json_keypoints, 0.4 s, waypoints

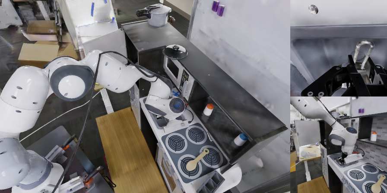R 680 -157 -23, 30 34 -89, -86 50 -10, 25. Camera 189 -473 816, 46 47 -75, 71 -70 0
{"arm": {"points": [644.6, -197.7, 84.2, 699.9, -167.9, -20.5, 661.1, -145.6, -24.9]}}

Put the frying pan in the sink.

{"arm": {"points": [641.0, -197.1, 86.3, 682.7, -163.2, -21.4, 665.7, -152.9, -23.0]}}
